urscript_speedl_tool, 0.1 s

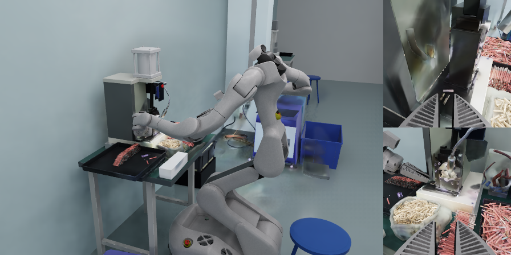R 47 665 1998, -88 47 0, 0 0 100, 30. L -281 739 1905, -4 53 84, 100 0 4, 20. Camera 825, 0 34 94, 100 0 0

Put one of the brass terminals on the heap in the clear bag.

speedl(in_tool([0.000, 0.000, 0.000, 0.00, 0.00, 0.00]), a=5) # right
rq_move(190) # right
speedl(in_tool([0.000, 0.000, 0.000, 0.00, 0.00, 0.00]), a=5) # left
rq_move(213) # left
